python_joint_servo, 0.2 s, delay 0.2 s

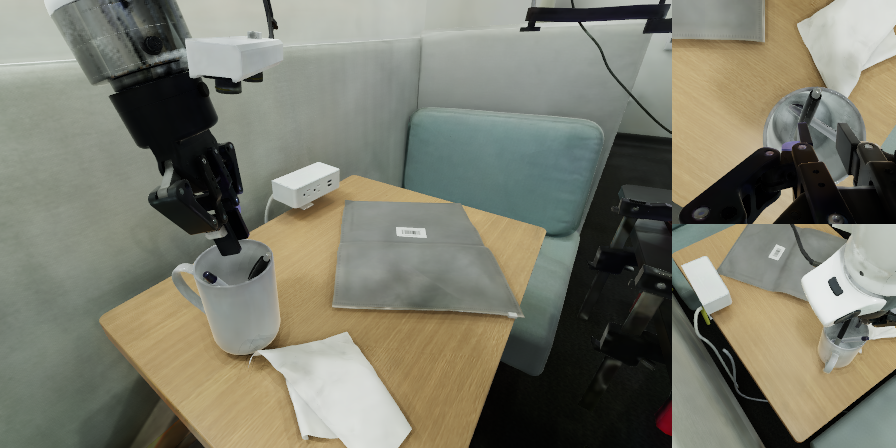R joints 23 49 4 -76 -6 113 1, 599 295 157, -23 -12 -97, -46 89 0, 25. Camera 350 491 353, 44 -73 -52, -86 -51 0
arm.servo_j([0.397, 0.851, 0.078, -1.331, -0.098, 1.965, 0.017])
arm.gripper.move(0.025)

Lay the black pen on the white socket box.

arm.servo_j([0.394, 0.905, 0.074, -1.321, -0.101, 2.007, 0.012])
